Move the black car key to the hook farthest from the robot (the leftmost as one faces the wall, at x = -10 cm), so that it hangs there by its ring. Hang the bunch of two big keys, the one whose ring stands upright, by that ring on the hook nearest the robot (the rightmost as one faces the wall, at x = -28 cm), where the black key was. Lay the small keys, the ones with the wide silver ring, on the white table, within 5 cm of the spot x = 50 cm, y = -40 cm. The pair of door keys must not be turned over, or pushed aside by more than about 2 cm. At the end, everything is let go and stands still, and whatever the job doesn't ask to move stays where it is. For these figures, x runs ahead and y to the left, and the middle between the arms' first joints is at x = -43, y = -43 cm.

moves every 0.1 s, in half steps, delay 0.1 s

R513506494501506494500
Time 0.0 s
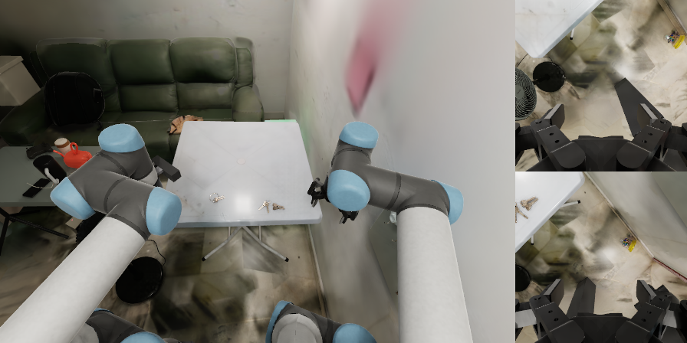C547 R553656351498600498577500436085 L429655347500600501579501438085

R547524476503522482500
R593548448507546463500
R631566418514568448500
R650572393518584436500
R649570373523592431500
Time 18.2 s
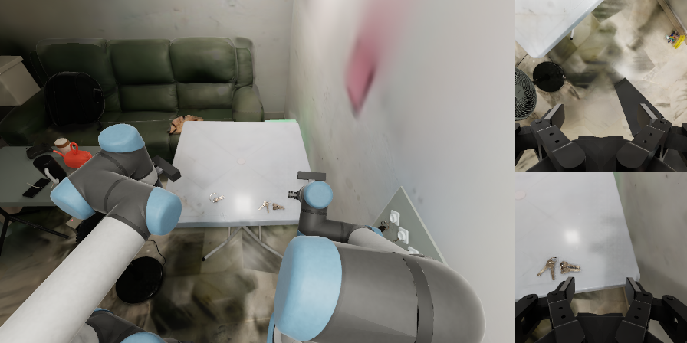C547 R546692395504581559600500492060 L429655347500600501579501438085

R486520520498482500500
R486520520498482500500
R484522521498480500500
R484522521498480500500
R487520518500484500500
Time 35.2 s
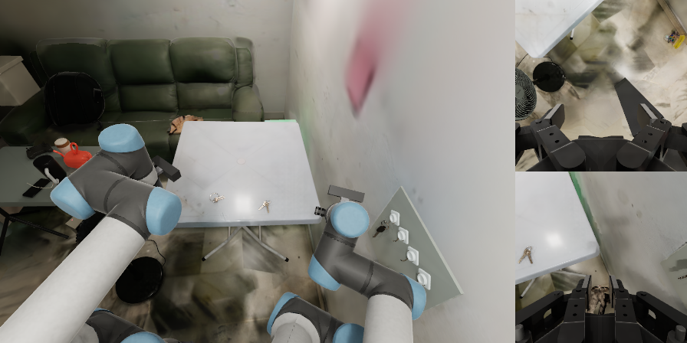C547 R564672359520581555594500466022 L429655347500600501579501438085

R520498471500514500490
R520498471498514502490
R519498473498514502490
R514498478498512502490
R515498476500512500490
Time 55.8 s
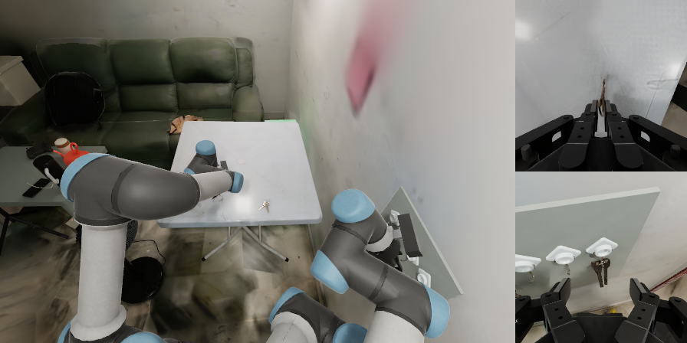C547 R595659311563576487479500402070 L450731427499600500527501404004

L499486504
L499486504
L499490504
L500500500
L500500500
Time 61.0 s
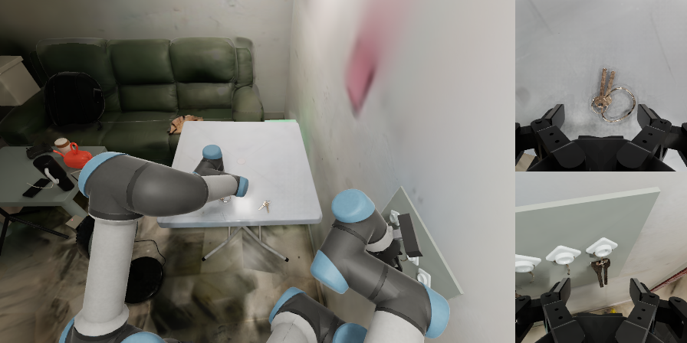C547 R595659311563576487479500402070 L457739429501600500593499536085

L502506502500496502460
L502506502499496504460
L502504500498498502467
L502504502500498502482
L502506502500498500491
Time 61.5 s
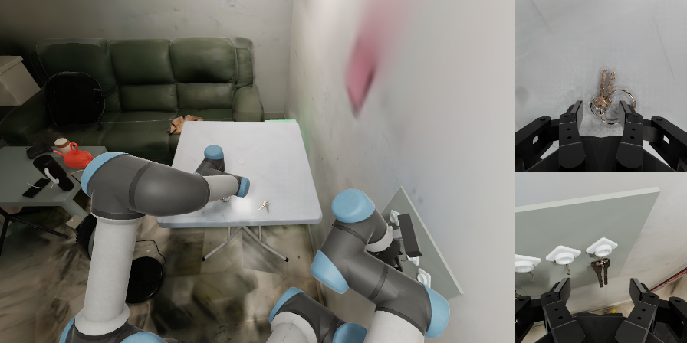C547 R595659311563576487479500402070 L457740429500600500593501538039

L500506502
L498506500
L498504500
L498504500
L498506500
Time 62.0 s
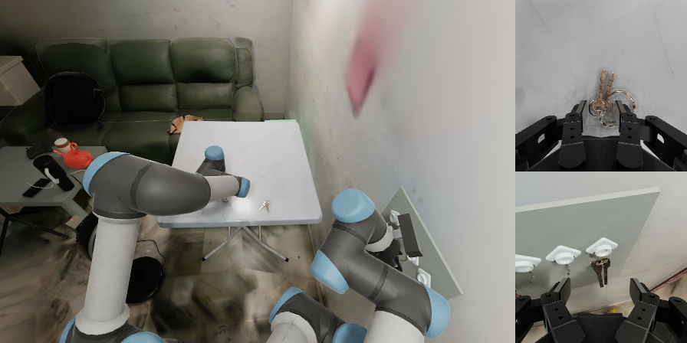C547 R595659311563576487479500402070 L457741429500600500592501538034

L498506500
L498506500
L498506500
L498506500
L498504500
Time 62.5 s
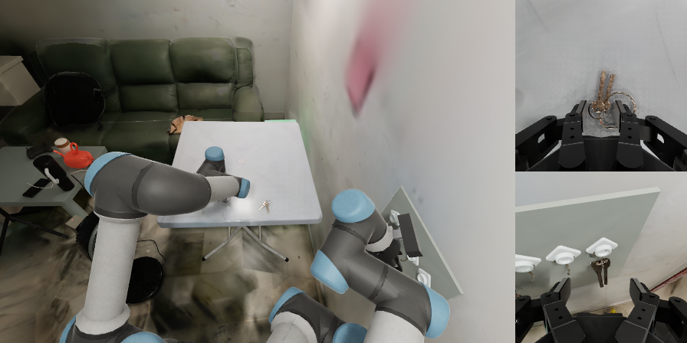C547 R595659311563576487479500402070 L457742429499600500592501538034

hold
hold
hold
L498502500
L498504500
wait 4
L498498498
hold
L500496500500500502466
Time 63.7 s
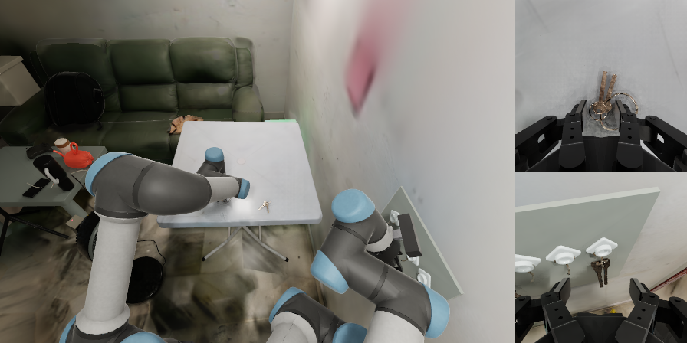C547 R595659311563576487479500402070 L457743429499600500592501538034

L502494502500500500466
L502496502500500500468
L500494500500500500474
L502494500500500500474
L500492500500500500474
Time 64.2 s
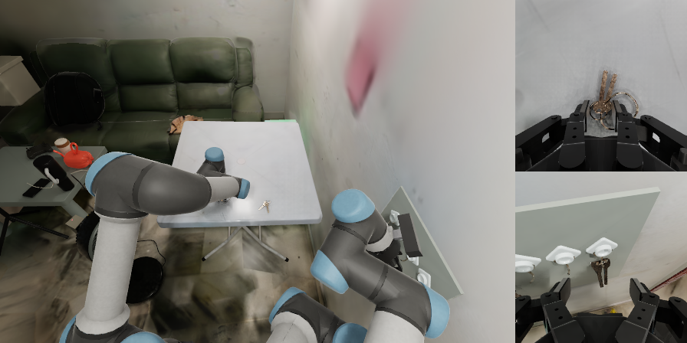C547 R595659311563576487479500402070 L457743429499600499592501538026

L502494500
L502494500
L502492500
L502492500
L502492500
L502494502
L502496502
L502496502
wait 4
L500488500
L500480500
L504472513
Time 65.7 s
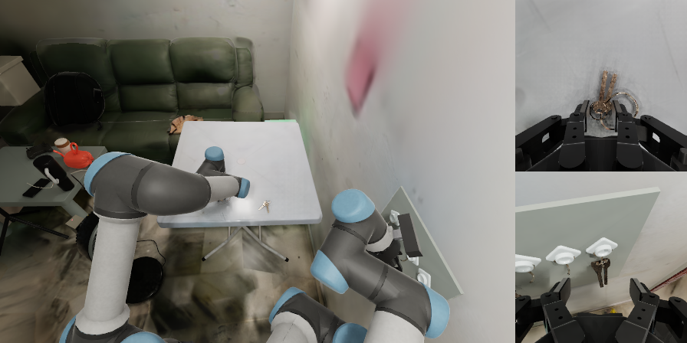C547 R595659311563576487479500402070 L457741429499600499592501538026

L509472528
L512478537500502500490
L508490534500504500490
L507502530500506500490
L507504530500506500490
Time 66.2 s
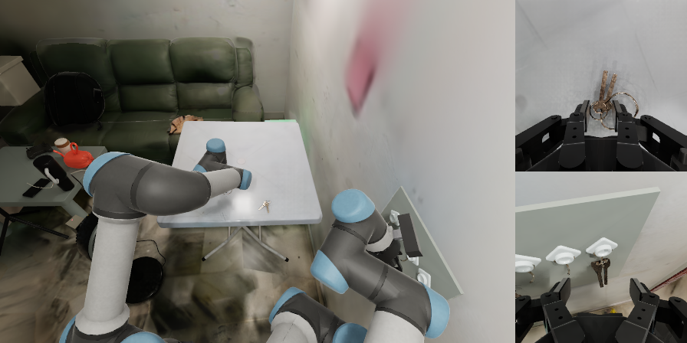C547 R595659311563576487479500402070 L459735435499600500593500537026

L504508523500506502490
L504510523500506502490
L504514523502508502490
L507514530502510500490
L507516530500512500490
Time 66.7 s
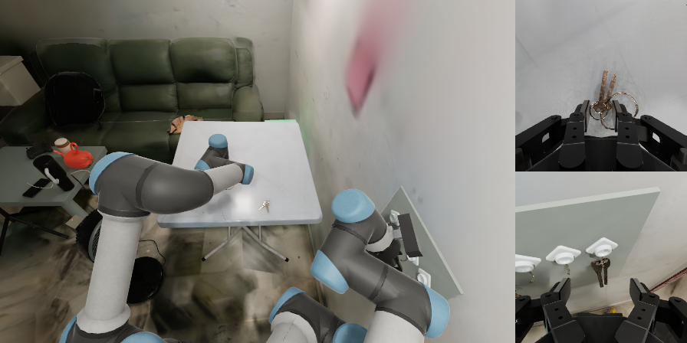C547 R595659311563576487479500402070 L461734441499600502595500532026

L507516530500512500490
L507516530500510502490
L502516521500508502490
L504516523500508502490
L504518523500510500490
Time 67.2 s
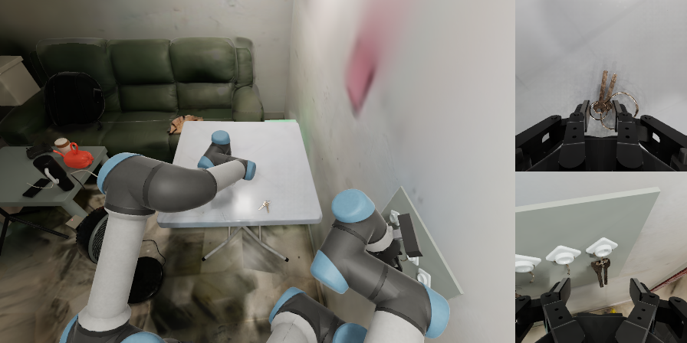C547 R595659311563576487479500402070 L463733448499600504597500525026

L507516530502510500490
L507516530502510500490
L507516530502510502490
L507518530500510502490
L504518521500508502490
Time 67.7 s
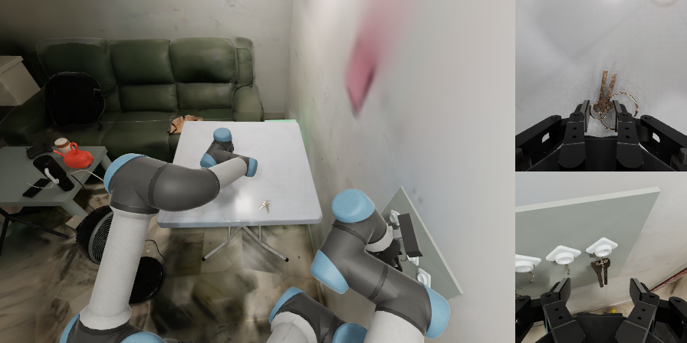C547 R595659311563576487479500402070 L465733455500600507599499517026

L504518521500508500490
L504518523500508500490
L507518530500510500490
L505518529500510502490
L505518529500512502490
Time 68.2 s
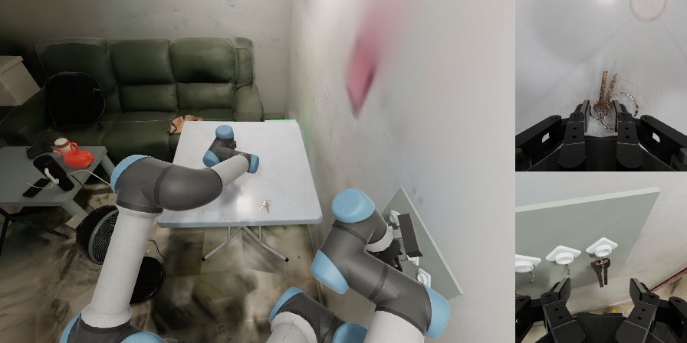C547 R595659311563576487479500402070 L467733462500600508600499510026

L505518529500510500490
L504518523500508500490
L502518523500508500490
L502518525500510502490
L505518529502510502490
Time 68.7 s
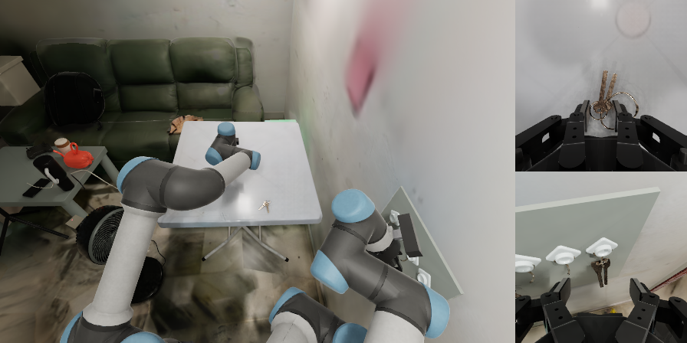C547 R595659311563576487479500402070 L468733468501599510600499503026

L505520529502510502490
L505520527500510500490
L505520529500510500490
L504520521500508500490
L502520523500508502490
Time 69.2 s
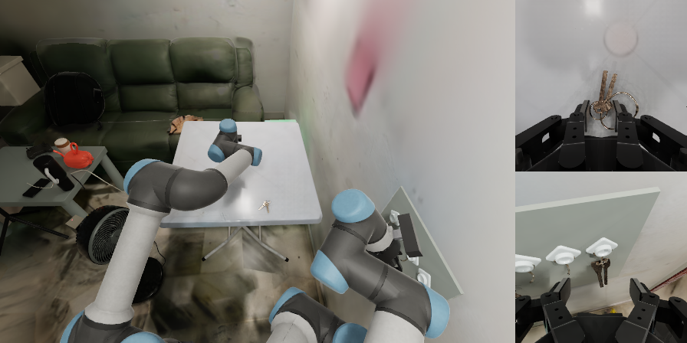C547 R595659311563576487479500402070 L470733475502599512600499495026

L504520523500508502490
L505518529500510502490
L505520529502510500490
L505520529500510500490
L505522527500510500490
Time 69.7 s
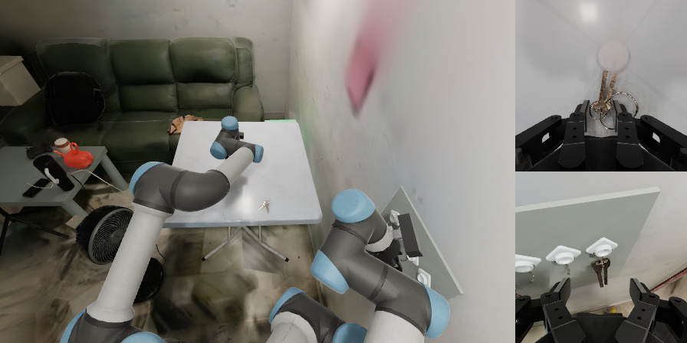C547 R595659311563576487479500402070 L473733482502599515599499488026

L502520521500508502490
L501522518500506502490
L501524518
L503524519498504500490
L503524517
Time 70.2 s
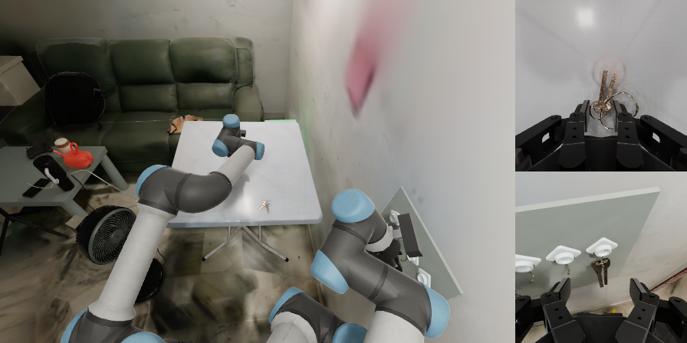C547 R595659311563576487479500402070 L474733487503599515599500484026

L501524514
L499524514498502502490
L498524512
L498522510
L499524508
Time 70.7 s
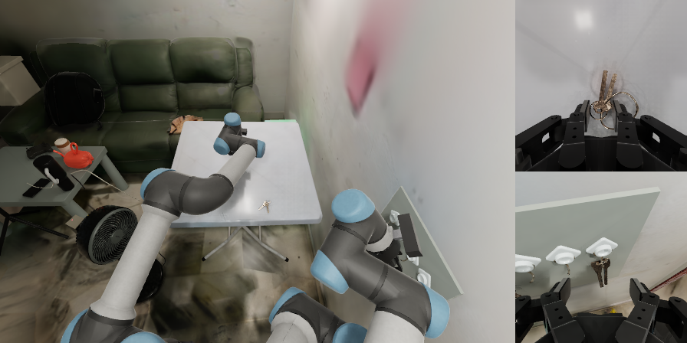C547 R595659311563576487479500402070 L475734491503599515598500482026

L497524506
L497524506
L497524506
L497524506
L497524504
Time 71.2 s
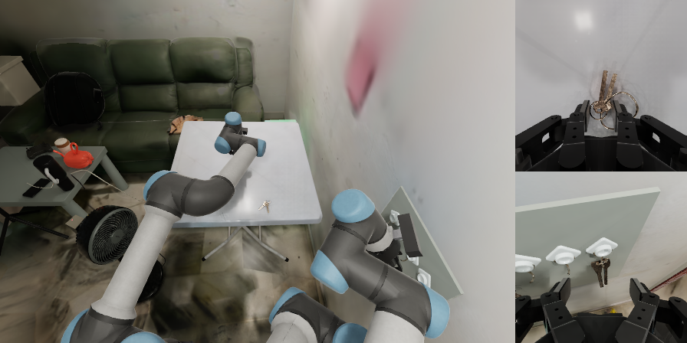C547 R595659311563576487479500402070 L476735493503599515598500482026

L495524503
L495524503
L495524503
L496522501
L496522501
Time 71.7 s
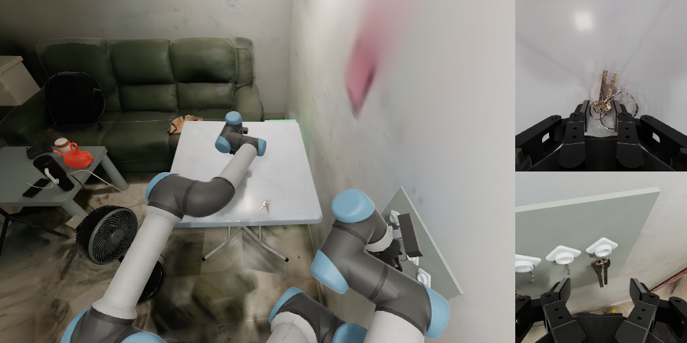C547 R595659311563576487479500402070 L476735495503599515598500482026

L496522501
L495524503
L496524501
L496524501
L496524501
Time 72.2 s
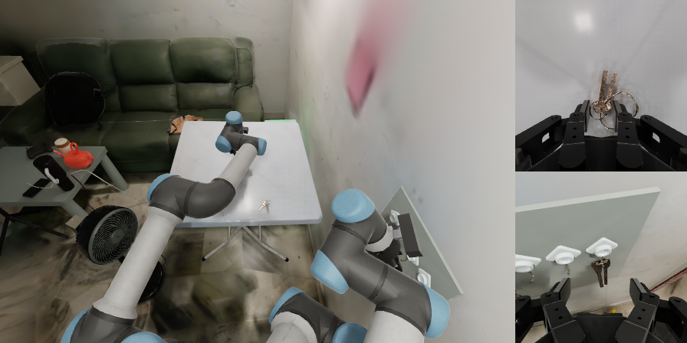C547 R595659311563576487479500402070 L477735496503599515598500482026

L497524504
L496522501
L494522499
L495522495
L494520497
